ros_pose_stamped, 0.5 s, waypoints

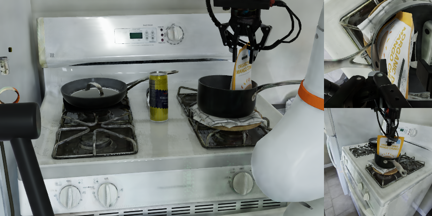R 526 -68 213, -2 -1 -100, 58 81 -2, 38. Camera -509 361 494, 92 -18 -36, -20 -98 0
pose: {position: {x: 0.5263, y: -0.0681, z: 0.2130}, orientation: {x: -0.305, y: -0.952, z: 0.006, w: 0.006}}
gripper: {position: 0.0379}

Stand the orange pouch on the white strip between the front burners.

pose: {position: {x: 0.5298, y: -0.0732, z: 0.2130}, orientation: {x: -0.297, y: -0.955, z: 0.001, w: 0.000}}
gripper: {position: 0.0000}
